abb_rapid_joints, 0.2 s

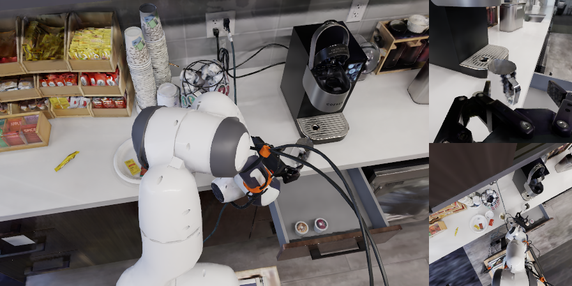R joints -5 25 -26 -140 -145 125 -1, 442 -411 111, 44 -86 -26, -89 -46 -1, 84. Camera -147 -64 1078, 58 -6 -81, -12 -99 -1
MoveAbsJ [-5.1,24.9,-26.2,-140.0,-144.6,124.7,-0.8], vmax, fine, tool0;
g_MoveTo 84.2;

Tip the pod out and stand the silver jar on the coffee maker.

MoveAbsJ [-4.0,24.1,-26.1,-142.0,-148.5,124.3,0.7], vmax, fine, tool0;
g_MoveTo 84.4;
